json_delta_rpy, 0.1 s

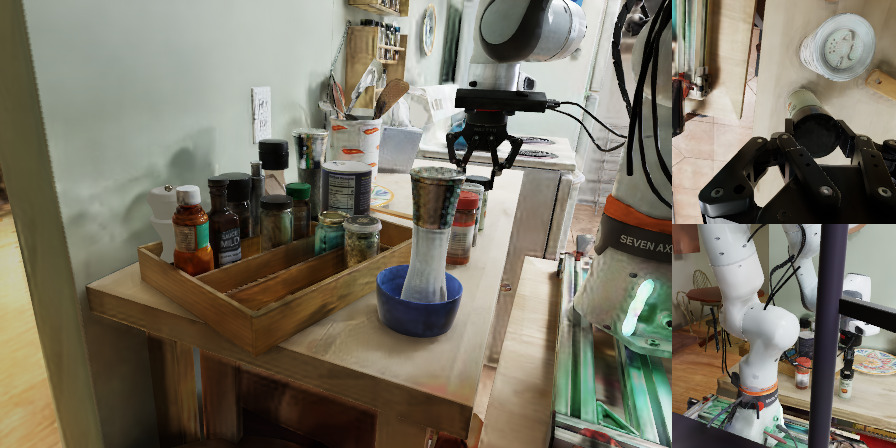R 252 -212 100, 0 1 -100, 98 18 0, 49. Camera 122 651 301, 42 -84 -34, -89 -46 3

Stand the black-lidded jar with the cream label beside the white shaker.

{"arm": {"grip": 0.17}}
